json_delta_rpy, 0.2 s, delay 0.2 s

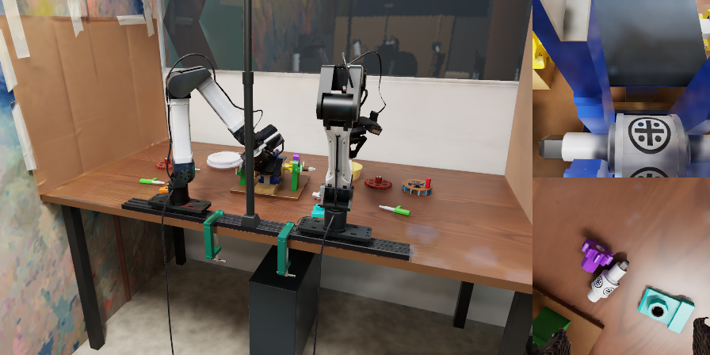R 233 -238 206, 24 2 -97, -82 -54 -21, 59. L 285 61 73, 74 6 -67, 6 -100 -2, 94. Camera -982 -405 575, 88 32 -36, 34 -94 0

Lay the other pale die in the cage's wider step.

{"right": {"grip": 0.64}, "left": {"position": {"x": -6.5, "y": 1.0, "z": 3.9}, "rotation": {"roll": 0.4, "pitch": 0.2, "yaw": 0.3}}}
